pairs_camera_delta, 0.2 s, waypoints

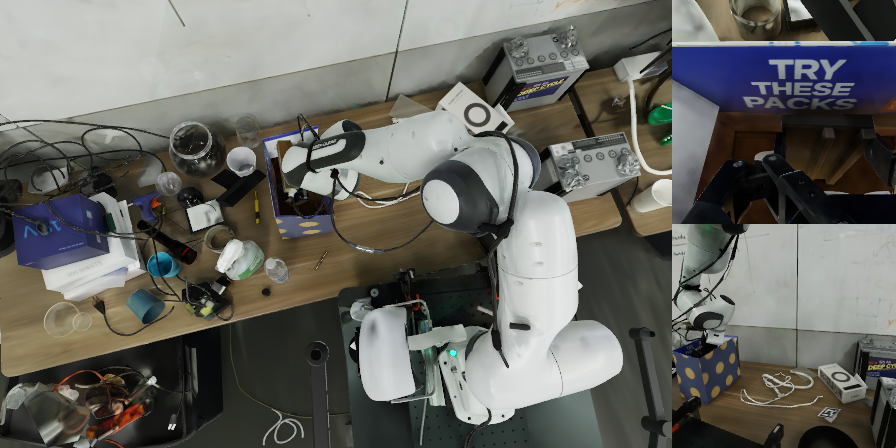R -147 -102 1220, -55 32 77, -18 -95 26, 65. Camera 1309, 0 -25 -97

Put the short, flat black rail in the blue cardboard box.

position x=-8 y=-5 z=+12 rotation rx=+1.1 ry=+0.0 rz=+1.0 grip=-40
